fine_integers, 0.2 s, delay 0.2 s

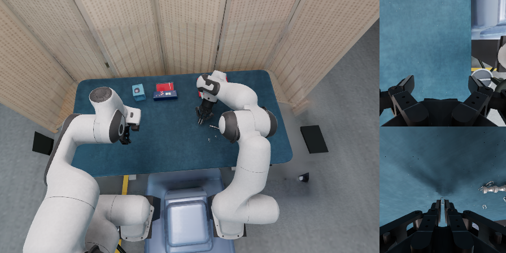R 519 -119 36, -62 32 -71, -47 -88 1, 7. L 334 242 312, -1 -1 -100, -100 3 1, 85. Camera 5 -21 1149, 39 -2 -92, -2 -100 2
51866,-11864,3622,-26733,6728,10994,693,33378,24190,31245,21825,-22452,28,8496

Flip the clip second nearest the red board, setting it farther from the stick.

52039,-11793,3706,-26687,6756,10848,635,33382,24192,31247,21826,-22452,29,8500
